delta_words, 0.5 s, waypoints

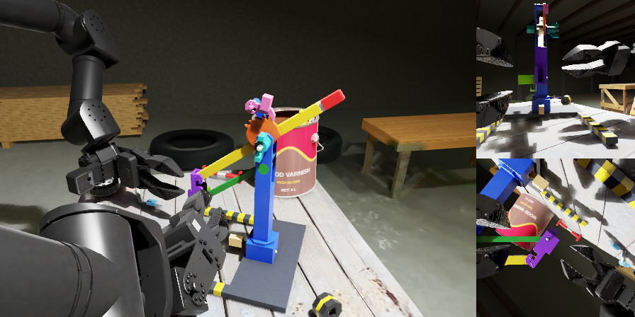R -41 320 513, 14 13 98, -56 -81 19, 22. L -122 358 659, 85 1 -53, 0 100 2, 35. Camera 467, 0 41 91, 100 0 0

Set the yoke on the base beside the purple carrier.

R left 2 up 13 away 3 tipaway 0 open 1 L tipaway 0 open 1
